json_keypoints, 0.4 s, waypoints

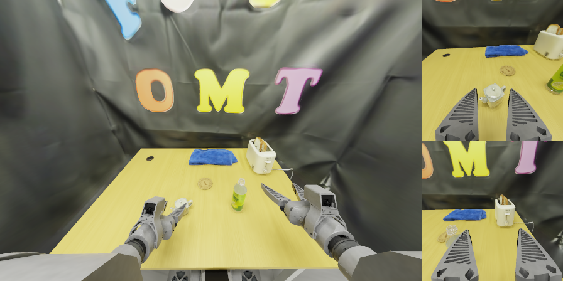R 214 -257 234, 93 1 -36, 1 -100 0, 119. L 193 179 136, 81 -11 -57, -13 -99 0, 78. Base. Camera -118 26 648, 86 -1 -51, -1 -100 1
{"right": {"points": [102.2, -258.2, 276.9, 213.6, -187.9, 233.6, 214.8, -326.9, 234.1]}, "left": {"points": [95.9, 191.8, 205.1, 186.8, 129.8, 136.5, 199.8, 227.4, 136.1]}, "base": [0.0, 0.0, 0.000]}

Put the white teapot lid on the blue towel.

{"right": {"points": [102.2, -258.2, 276.9, 213.6, -188.0, 233.6, 214.8, -326.8, 234.2]}, "left": {"points": [125.5, 189.4, 174.7, 218.1, 144.1, 105.2, 227.1, 208.6, 105.7]}, "base": [-0.2, 0.1, 0.000]}
